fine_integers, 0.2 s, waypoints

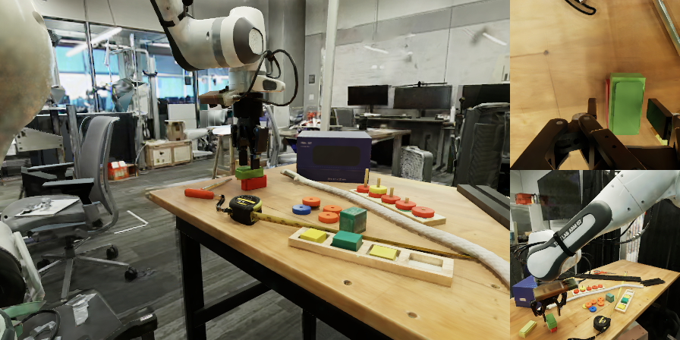R 556 310 65, -1 -1 -100, 17 99 -1, 49. Camera 58 -288 220, 64 74 -21, 75 -66 -1
55586,31026,6527,-2599,-31223,120,4944

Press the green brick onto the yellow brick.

56147,31612,5065,-2565,-31314,-38,4903
